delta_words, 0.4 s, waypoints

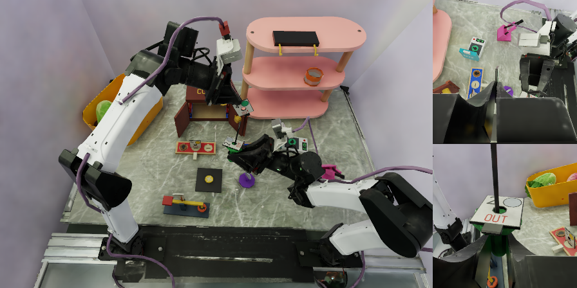R 52 600 364, -91 -28 29, 20 32 93, 18. L 58 462 445, 93 36 3, 6 -8 -99, 2. Camera 846, 1 83 55, 100 -1 0

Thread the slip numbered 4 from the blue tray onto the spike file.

R right 0 tipaway 0 close 18 L left 35 up 75 near 57 tipaway 2 cw 5 tipright 15 close 2
